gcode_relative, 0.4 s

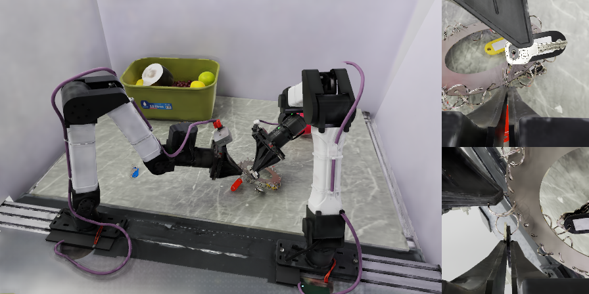R 221 -128 97, -45 69 -57, 18 -55 -81, 4. L 209 -79 88, 28 -94 -21, -96 -29 1, 2. Camera -452 -143 705, 77 14 -62, 17 -98 0

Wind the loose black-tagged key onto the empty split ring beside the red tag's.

T1 G91 G1 X3.1 Y1.5 Z-0.3 A0.0 B0.0 C0.0 S0.0
T2 G91 G1 X0.0 Y0.0 Z0.0 A0.0 B0.0 C0.0 S0.0
